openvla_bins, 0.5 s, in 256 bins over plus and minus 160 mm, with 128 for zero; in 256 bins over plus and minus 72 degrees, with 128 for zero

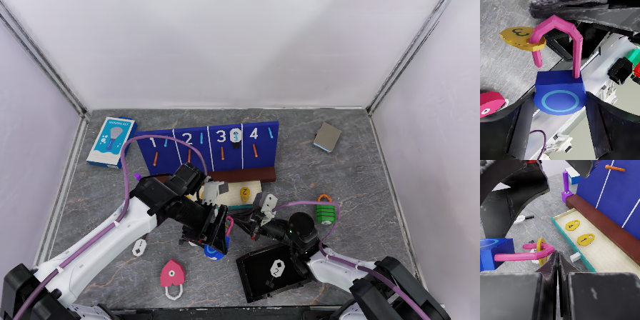R -21 156 749, -93 -32 19, 37 -76 54, 0. L -63 216 694, 58 53 62, 74 -2 -67, 62. Camera 877, 1 -47 -88

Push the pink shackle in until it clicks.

128 128 128 128 128 128 0 128 128 128 127 128 129 63
